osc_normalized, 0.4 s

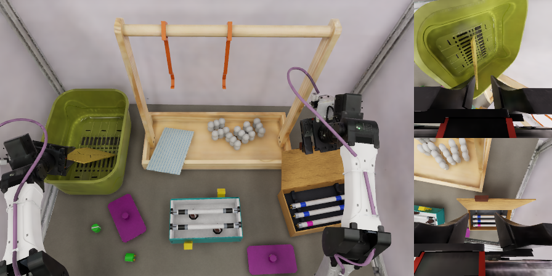R 445 -339 255, 49 9 -87, 19 -98 1, 67. L 423 429 217, 68 11 -73, 73 -19 65, 40. Camera 4 -2 1050, 50 0 -86, 1 -100 1

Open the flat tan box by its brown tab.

[0.001, 0.001, -0.003, 0.000, 0.000, 0.000, -0.55, 0.000, 0.000, 0.000, 0.000, 0.000, 0.000, 0.10]
